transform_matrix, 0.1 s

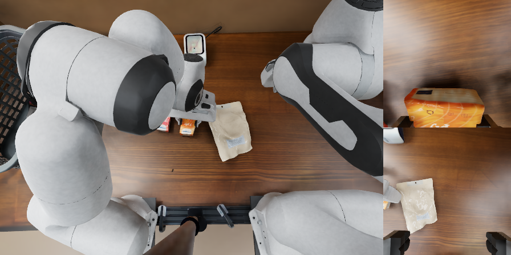R 323 -242 321, -3 0 -100, 2 -100 -1, 78. L 333 48 30, -41 6 -91, -15 -99 0, 48. Camera 23 29 896, 32 1 -95, -2 -100 -1
right matrix: 0.999 0.017 -0.028 0.323 0.017 -1.000 0.005 -0.242 -0.028 -0.005 -1.000 0.321; gripper: 0.078
left matrix: 0.900 -0.153 -0.408 0.333 -0.140 -0.988 0.063 0.048 -0.413 0.000 -0.911 0.030; gripper: 0.048

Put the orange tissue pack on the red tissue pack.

left matrix: 0.901 -0.153 -0.406 0.333 -0.137 -0.988 0.068 0.048 -0.412 -0.005 -0.911 0.024; gripper: 0.041
